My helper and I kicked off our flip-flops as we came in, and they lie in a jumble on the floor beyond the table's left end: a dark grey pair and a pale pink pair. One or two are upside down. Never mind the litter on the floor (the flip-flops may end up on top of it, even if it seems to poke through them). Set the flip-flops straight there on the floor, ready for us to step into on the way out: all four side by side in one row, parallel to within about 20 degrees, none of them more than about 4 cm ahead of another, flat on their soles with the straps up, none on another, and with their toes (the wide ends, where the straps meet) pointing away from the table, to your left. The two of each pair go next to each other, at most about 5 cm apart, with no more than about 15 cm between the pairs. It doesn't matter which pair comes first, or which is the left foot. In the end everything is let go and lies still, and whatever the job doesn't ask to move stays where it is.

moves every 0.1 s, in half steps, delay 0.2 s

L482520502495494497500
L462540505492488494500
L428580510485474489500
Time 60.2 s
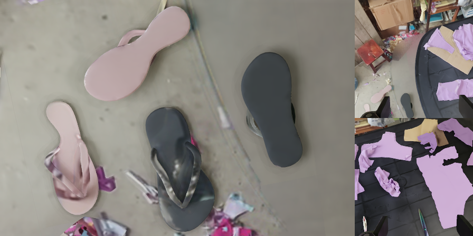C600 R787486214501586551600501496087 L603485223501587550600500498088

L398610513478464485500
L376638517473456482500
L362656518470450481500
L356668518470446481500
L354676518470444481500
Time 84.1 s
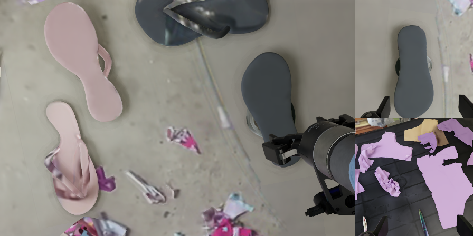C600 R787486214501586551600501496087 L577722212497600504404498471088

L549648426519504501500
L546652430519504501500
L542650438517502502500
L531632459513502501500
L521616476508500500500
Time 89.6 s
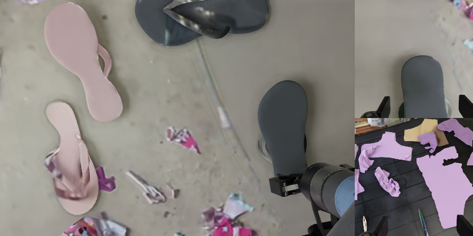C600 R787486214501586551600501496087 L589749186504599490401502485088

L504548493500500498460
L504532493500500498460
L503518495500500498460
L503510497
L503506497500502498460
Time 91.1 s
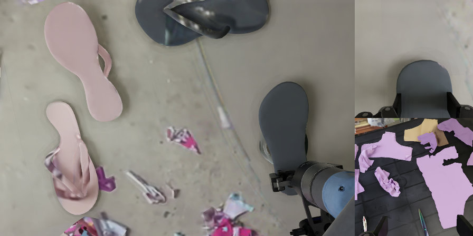C600 R787486214501586551600501496087 L590759185504599490401503485060

L492464508
L470454528500482500490
L447450551500464500490
L423464571498442499490
L407476588498424499490
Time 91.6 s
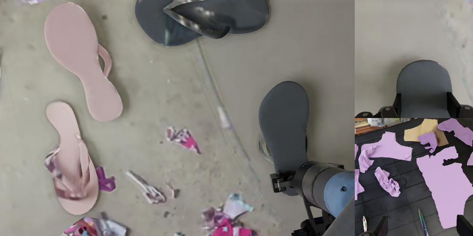C600 R787486214501586551600501496087 L588755186504599490402503482060

L398490594496416499490
L393498599496412499490
L412518582496428499490
L430534565498444499490
L453542543498464500490
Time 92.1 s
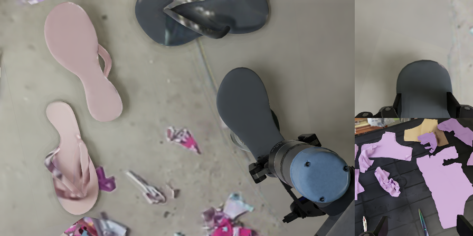C600 R787486214501586551600501496087 L575753199509599491417502445060

L471542526500480500490
L486534512500490500528
L495524505500494498528
L499514502500498498528
L500508500500498498528
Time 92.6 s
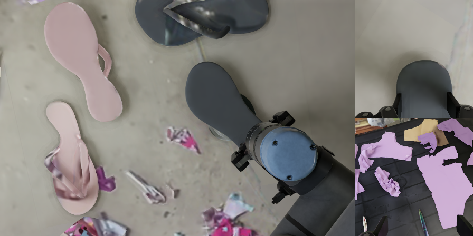C600 R787486214501586551600501496087 L569758204510599491426502433060

L500504500500500500522
L500502500500500500505
hold
hold
hold
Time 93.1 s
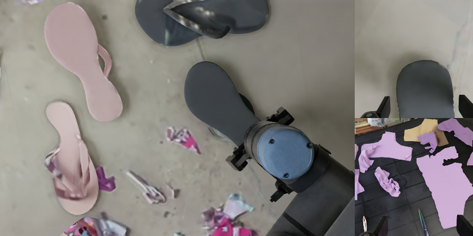C600 R787486214501586551600501496087 L569759204510599492426502433088

L500502500508500506500
L500502500514498513500
L500504500527498526500
L502504500538498536500
L502504501543498541500
L502502501546498542500
L502500501540498535500
L500498500533498531500
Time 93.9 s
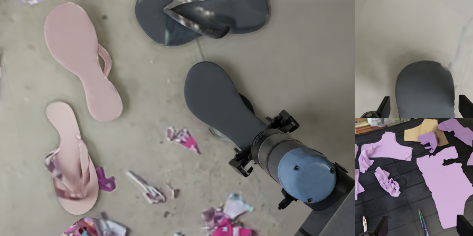C600 R787486214501586551600501496087 L569760205495600508427502432088

L500498500522498521460
L500498500514498513460
L500498500508500508460
hold
L500500500502500501460
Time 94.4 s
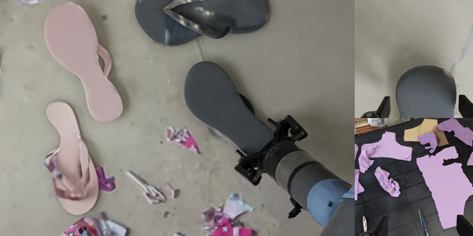C600 R787486214501586551600501496087 L569760205482596521427502431072

L500500500500500502460
L500500500500500500460
L499500502500500500460
L498500500
L498500500
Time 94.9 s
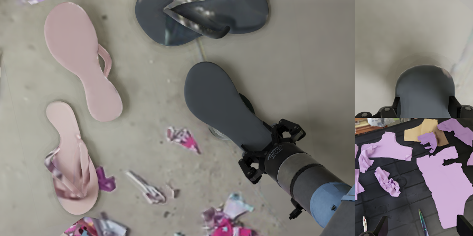C600 R787486214501586551600501496087 L569760205481596522427502431061

L502472500497500497490
L503444497497500495490
L511394485486498479490
L516354475479496466490
L526332456465494443490
L537320443452492425490
L546328430443490413490
L553336425437488405490
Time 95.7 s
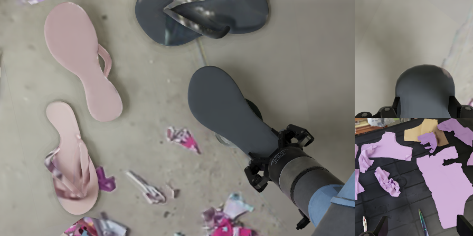C600 R787486214501586551600501496087 L571743201498599511429507430061

L554352420434488401490
L556366418429488400490
L554384418427490401490
L550398419425490401490
L548418420423492400490
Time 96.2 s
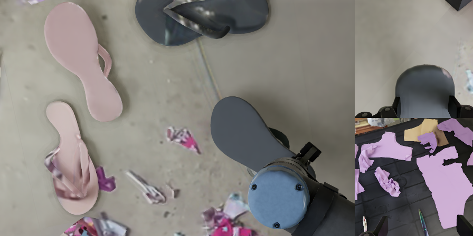C600 R787486214501586551600501496087 L579722190545587481439515422061

L546432420421494398490
L546454420419496399490
L548472420416498397490
L528494433422498404490
L510514448428500411490
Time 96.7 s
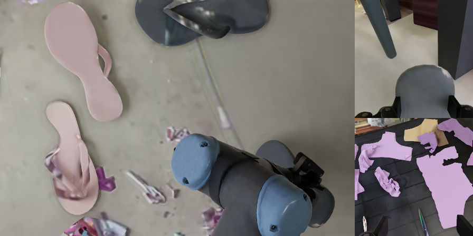C600 R787486214501586551600501496087 L586714179579544458449511415060

L478526479446500435490
L452532504464500457490
L432538525483502482490
L419546539496500499490
L417556546505500513460
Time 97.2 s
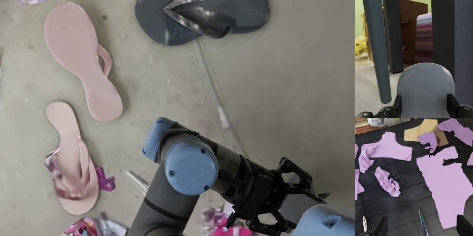C600 R787486214501586551600501496087 L584716174587499451451503413058

L417566548512500522460
L424580548516498529460
L427586547519498534490
L433590544522498538460
L434592541522498540460
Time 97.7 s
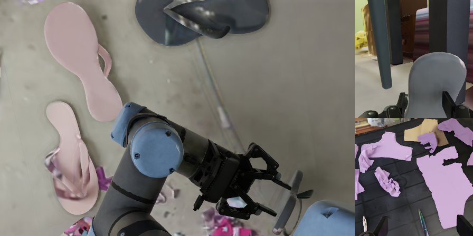C600 R787486214501586551600501496087 L571724181587509452451503413046

L441598538522498540467
L500500500500500500483
L500500500500500500488
L511484493496500493493
L507490496
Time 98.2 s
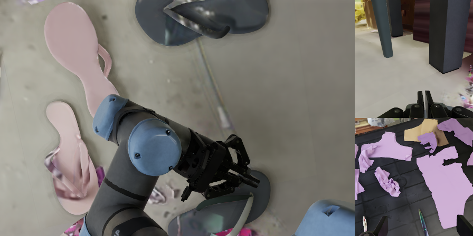C600 R787486214501586551600501496087 L565734185585525454451503413001

L503496497
hold
hold
hold
L497502497498500515514
L493502496495500530506
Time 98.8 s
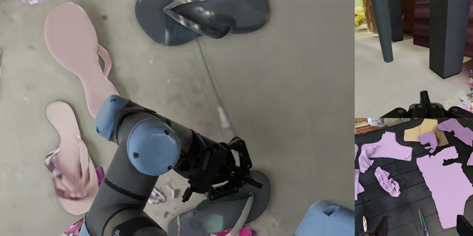C600 R787486214501586551600501496087 L565733185585523453451503413000

L482506494491498556516
L471506493489498577515
L467506492487494596512
L464506488486490609517
L460504489488484616516
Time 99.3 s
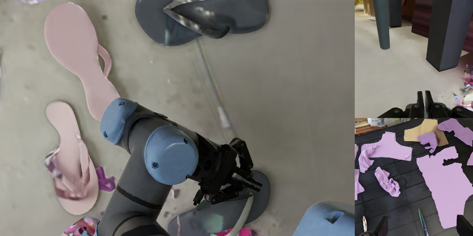C600 R787486214501586551600501496087 L564735184578541452453487413015

L458502490491480620515
L456502490496476621513
L456500490499474620512
L454498491503472619508
L454498491507470618508
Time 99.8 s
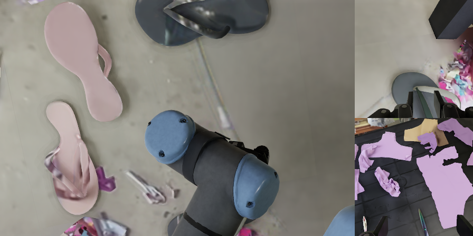C600 R787486214501586551600501496087 L559737182545577454478460411031

L457496492511470609500
L463496493515472599500
L473496492514476581500
L478496493513480567500
L486498495509486545500
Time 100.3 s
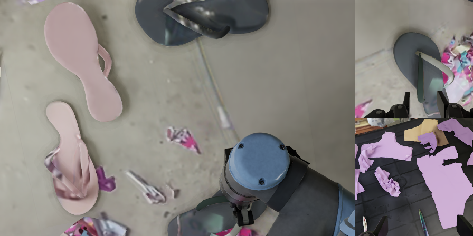C600 R787486214501586551600501496087 L552737180501592462514462409039

L491498498507492527500
L496498499504496516500
L498500500502498508500
hold
hold
